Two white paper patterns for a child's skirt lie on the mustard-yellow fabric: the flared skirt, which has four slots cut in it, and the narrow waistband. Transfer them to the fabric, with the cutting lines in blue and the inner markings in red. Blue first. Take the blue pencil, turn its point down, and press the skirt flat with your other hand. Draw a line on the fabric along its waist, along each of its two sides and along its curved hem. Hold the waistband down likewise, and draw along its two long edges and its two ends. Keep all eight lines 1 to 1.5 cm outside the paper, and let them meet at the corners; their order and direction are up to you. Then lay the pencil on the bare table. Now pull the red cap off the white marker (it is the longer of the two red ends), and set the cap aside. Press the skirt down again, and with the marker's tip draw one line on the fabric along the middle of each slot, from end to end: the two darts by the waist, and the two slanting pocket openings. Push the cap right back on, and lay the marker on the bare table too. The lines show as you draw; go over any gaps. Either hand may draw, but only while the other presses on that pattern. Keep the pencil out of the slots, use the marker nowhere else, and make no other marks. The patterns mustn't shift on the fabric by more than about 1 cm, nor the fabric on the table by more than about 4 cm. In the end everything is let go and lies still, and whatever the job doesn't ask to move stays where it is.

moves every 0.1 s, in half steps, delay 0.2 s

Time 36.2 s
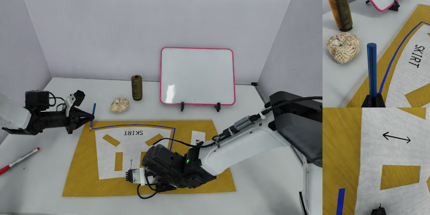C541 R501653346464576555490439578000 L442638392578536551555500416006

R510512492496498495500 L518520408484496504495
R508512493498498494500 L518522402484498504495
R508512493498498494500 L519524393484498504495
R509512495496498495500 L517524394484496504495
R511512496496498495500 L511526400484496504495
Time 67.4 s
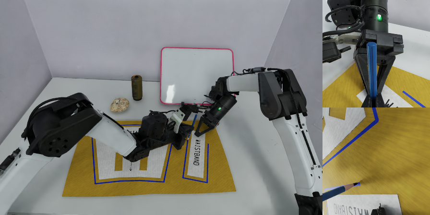C541 R543654387436565458532572562000 L536638383581520555556500417006

R508514497501498491500 L492442503508504493495
R508514497501498491500 L488436502507504491495
R497496510503502497500 L492430495507504491495
R487482517506506500500 L494424489507504491495
R481472524507510502500 L495424487507504491495
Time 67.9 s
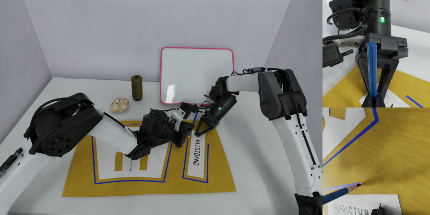C541 R543654387436565458532572562000 L537637384582519554555499417006

R475444530508512505500 L495414487506504494495
R473416537512514509500 L496410489504504494495
R475418537514512510500 L492424490503504497495
R476418539517510511500 L490442491
R477420536517508513500 L492464490
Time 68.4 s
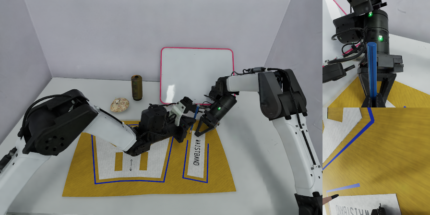C541 R543654388436565458536573558000 L537629385582514555555500417006

R477420536519506512500 L492480490
R476420534519506512500 L492482490
R476420534519506512500 L492480490
R479422529517504513500 L492480490
R483434519512504510500 L495480491
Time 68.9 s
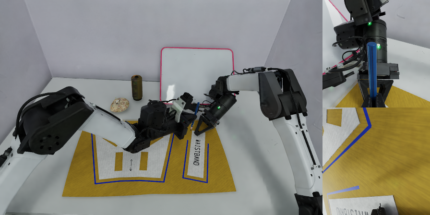C541 R542653389436565460538572558000 L537625384583514554555500416006

R488456507505502509500 L499490496
R492484495
R495504491494500502500 L500512500
R498512490494498500500 L500512500
R499512492 L500512500
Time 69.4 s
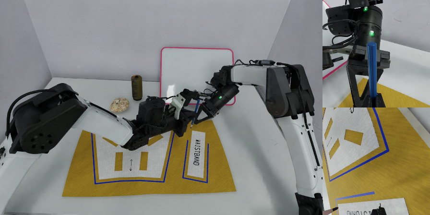C541 R540642394431565468535569563000 L537621383584514553553499415006

R499512492 L500510500
R501514491 L498510501
R500514494 L499508503
R501514497 L499508503
R501514497 L501506502
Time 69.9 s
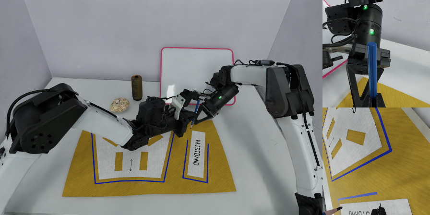C541 R539642393431564467535570563000 L537622383584514553553499415006

R502512499 L501506502
R502508499 L500506500
L501504502
L501506502
L500506500
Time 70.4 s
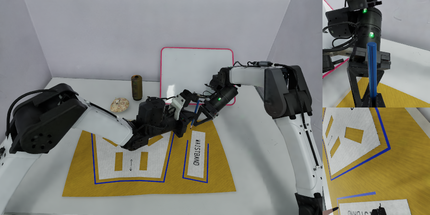C541 R540644392432564465535571562000 L537622383584514553553499415006

L501504502
L501504502
L501504502
L500504500
R521502499512498498500 L502506499
R541504496523494494500 L502506499
R560502485536490489500 L502506499
R572488481548486487500 L500504500
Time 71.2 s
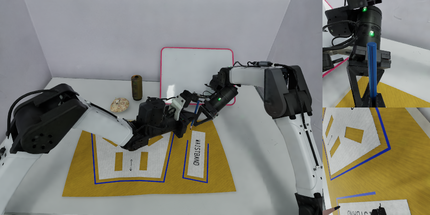C541 R540644392432564465534570562000 L537623383584515553553499415006

R578472491562484484500 L500500500
R576468498569482484500 L500500500502500499495
R573478497568482482500 L499500498
R574488493565482479500 L499502498
R575494490565484479500 L501504497500500500495
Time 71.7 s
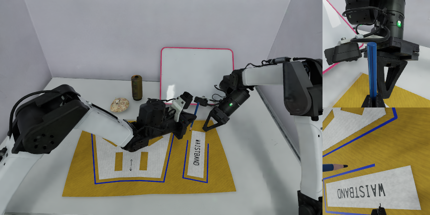C541 R550643385438574474531554579000 L537624383584516553553500415006

R575492490565484479500 L501506497
R570490488566486476500 L499506498
R564488488566488476500 L499506498
R550488480566490476500 L499506498498498501495
R537490474564492477500 L499508498
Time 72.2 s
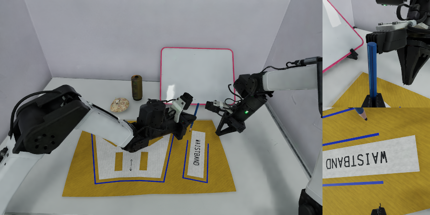C541 R560640377447584492525525594000 L537625383583516553553500415006

R512490474563494475500 L499510498
R491490476563492475500 L497512499499498503495
R470490483566492476500 L499514498
R467492491565496479500 L499512496
R465490498565500481500 L499514496497498503495
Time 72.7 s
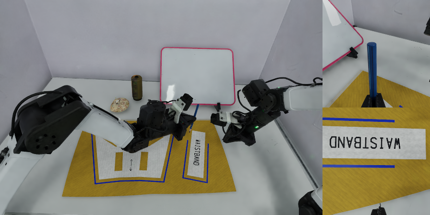C541 R561638365456588517513488598000 L536627383583517553553500415006

R463488505566502483500 L499516496
R460484506567504484500 L501516496
R458480509568504488500 L500518494498498505495
R456476507567506491500 L500518494
R457474509568506495500 L500518494
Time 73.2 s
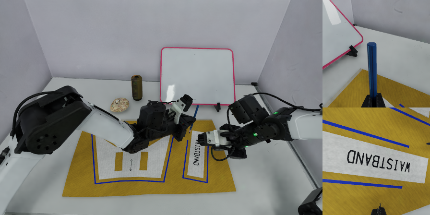C541 R552638358462585536497460592000 L536628383583518552553500415006

R453474506567506497500 L502518493498500505495
R455476504566506502500 L501520491
R451486499561506504500 L501518491
R449498495553506504500 L501516491
R468520499539508501500 L501516491
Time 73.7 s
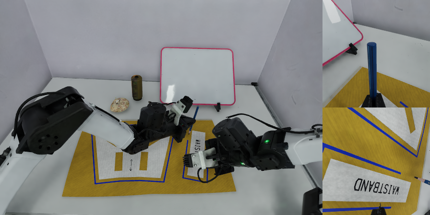C541 R540638351461574555482435574000 L536629383583518552553500415006

R485532505530510500500 L501516491
R504522516523514505500 L501514491
R515520518518516502500 L501514491
R517514517515514501500 L499514492497498503495
R517518517512514498500 L500512494
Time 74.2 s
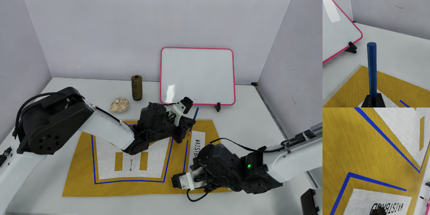C541 R533647346463569562473428564000 L536630382583519552553500415006

R522524513509512495500 L501510496
R520514514509512497500 L500506500
R518508515511512500500 L498508501
R518506515511512500500 L500508500
R518508515511512500500 L499506498
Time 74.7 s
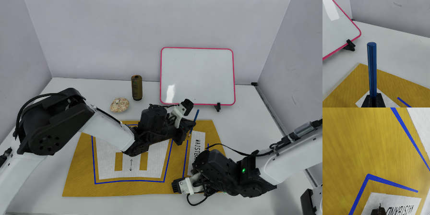C541 R535653346467572562469430565000 L537631381583520552553500415006

R518504515511512500500 L499504498
R520508514510512498500 L499504498
R523512511509512497500
R525518510507512495500 L499504498498500501495
R527520509504510494500
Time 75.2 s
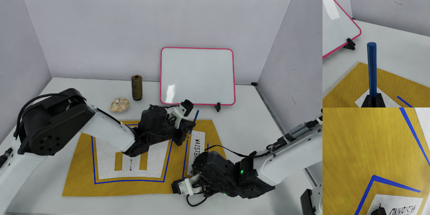C541 R535654346468571563469430564000 L537632381583521552553500415006

R526518508504510494500
R528518507502510495500
R527520505502508495500
R530520506502510495500
R529518504502510495500
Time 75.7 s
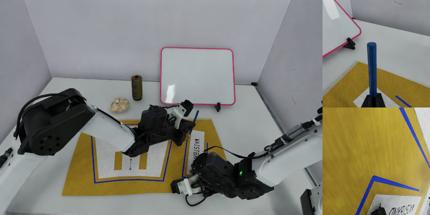C541 R534654346468570564469429563000 L537632381583521552553500415006

R529518504502508493500
R529518504502508493500
R529518504502508493500
R529520504502508493500
R529518502502508493500
R529518502500508494500
R530518500500508494500
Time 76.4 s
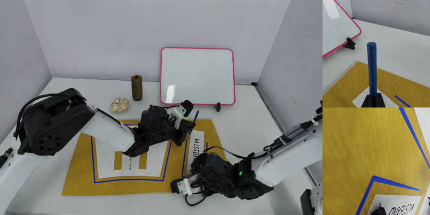C541 R534654347468569565470428562000 L537632381583521552553500415006

R530518500500506494500
R527518499500506494500
R516518498499506492500 L494488519504500494495
R504518499499506492500 L488474538510498486495
R504518501499506492500 L489488536509498488495
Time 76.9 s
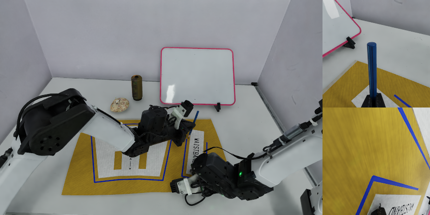C541 R534654347468569566471427562000 L537633381583521552553500415006

R507518502497506492500 L496498525507498489495
R512516498495504493500 L496510518502500495495
R513516495494502494500 L498512513501500497495
R513516495494502494500 L496506531502498499495
R511516496494502494500 L492506550501494502495
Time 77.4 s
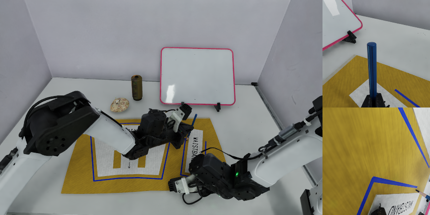C541 R533654348470567568471426561000 L536638382582522553554500416006

R511516494494502494500 L496506565500494500495
R511516494494502494500 L496506578500492500495
R511516494494502494500 L496506591500490500495
R511516494496502495500 L497506597501488497495
R511516494495502493500 L498504594501488497495
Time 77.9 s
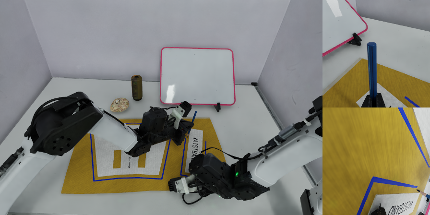C541 R533654348470567568472426561000 L537638388581520555556500417006

R511516496495502493500 L494504589501486497495
R513518495494502494500 L492504573501488497495
R511516496494502496500 L491502558500490500495
R513516495494502496500 L513504523500496500495
R511516494494502494500 L533504492498502501495
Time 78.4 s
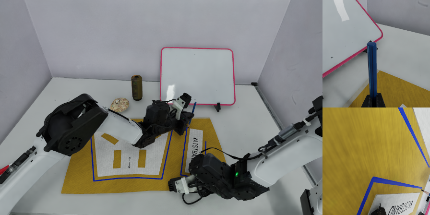C541 R533654348470567568472426561000 L538638401579516559560499420006

R512518493494502494500 L535504485497504499495
R512518493494502494500 L543504483
R511516496494502494500 L554504478499504498495
R511516496494502494500 L568500477502504495495
R511516494494502494500 L576498475505504492495
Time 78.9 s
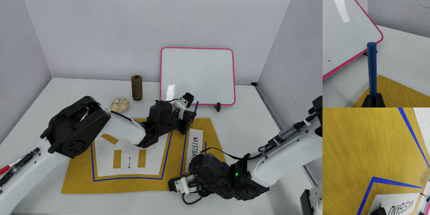C541 R533654348470567568472426561000 L543638400579515560560499420006

R511516494494500494500 L573498474509506488495
R511516494494502494500 L567498474510508486495
R511516494495502493500 L551498482508508487495
R510516492495500493500 L538500488507506489495
R511516494496502495500 L519500482500506500495
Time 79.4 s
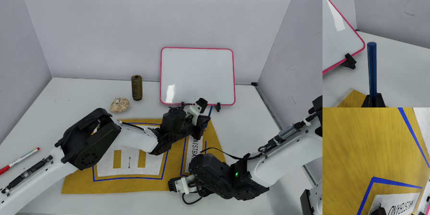C541 R533654348471567568472426561000 L555638395582507557557499418006

R513516495494502496500 L507502472493506509495
R513516495494502494500 L498504458489508517495
R513518495494502494500 L493506445485510523495
R512518493494502494500 L493504428487512522495
R511516494494500496500 L493504415490514519495
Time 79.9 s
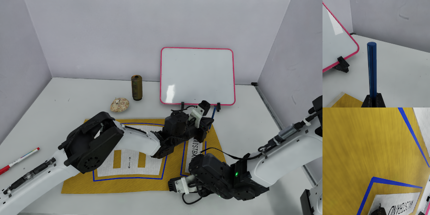C541 R533654348471567568472426561000 L557638392583506556556499417006

R511516494494500494500 L494494417492514513495
R513516495494502494500 L496486423496512508495
R512518493495500493500 L499462449502508499495
R511516494495500493500 L498438471507504491495
R511516494494500494500 L497408486512502485495
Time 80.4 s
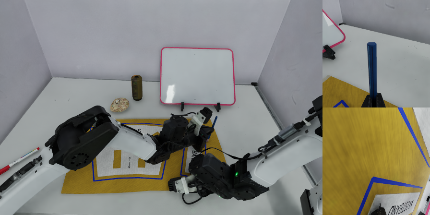C541 R533654348471567568472426561000 L554638378585515551551499414006

R513518495494502494500 L493380492513502478495
R512518493494500494500 L494372496515500477495
R497502486493494498500 L498392501513500483495
R484492480491490503500 L500414506510500488495
R479486476489488506500 L498440507508498493495
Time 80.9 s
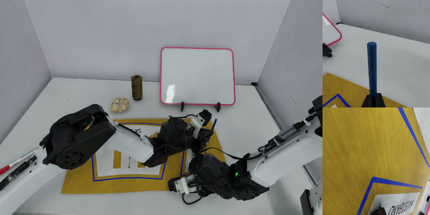C541 R533654348471567568472426561000 L553636376585515550551499414006

R470458475488486509500 L498428507506498494495
R464434470487482511500 L498408507506498494495
R466436476491484512500 L500408506508500493495
R468442488498490513500 L500406506509500490495
R474458499502496512500 L500410506509500488495
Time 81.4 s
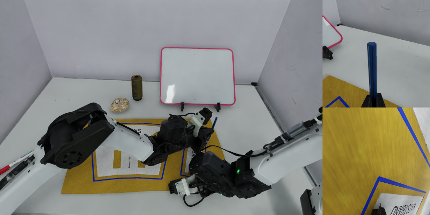C541 R532651344467572561468431565000 L553634376585516550551499414006

R477468502503498509500 L500422506509500488495
R474464505505498513500 L500426506507500491495
R472462506507500514500 L500426506509500490495
R473462508507500514500 L500428506509500490495
R477466506507500512500 L500442506507500491495
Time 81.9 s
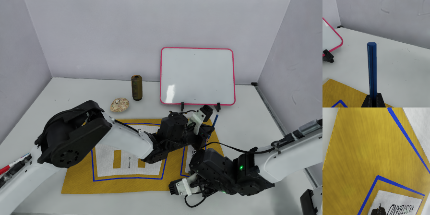C541 R532650343467574559466433566000 L553631376585515550551499414006

R486476509505502509500 L499470504504500494495
R494486506504502505500 L501496502
R498496505 L503508501
R501498504 L502508499
R501498504 L502508499
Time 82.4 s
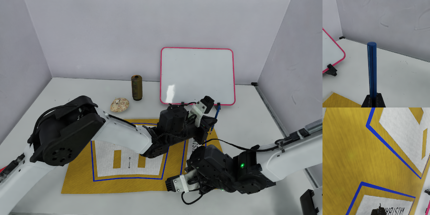C541 R528646344462571559469430564000 L553622376586510550551499414006

R503500503 L502508499
L503508501
L503508501
L502508499
L502508499
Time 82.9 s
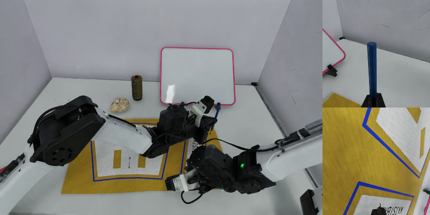C541 R528646344462570561470429564000 L553622376586509550551499414006

L502510499
L503510501
L503512501
L502512499
L502508499
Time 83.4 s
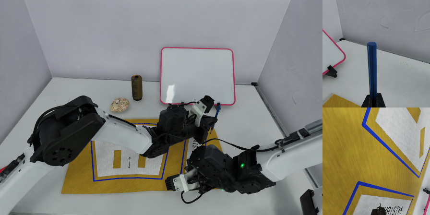C541 R528645344462570561470429563000 L553621376586508551551499414006

hold
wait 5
L498488501499498503495
L496478501495498504495
R492496501493494505540 L471462498490494508495
R482490502485488512540 L446444496483492511495
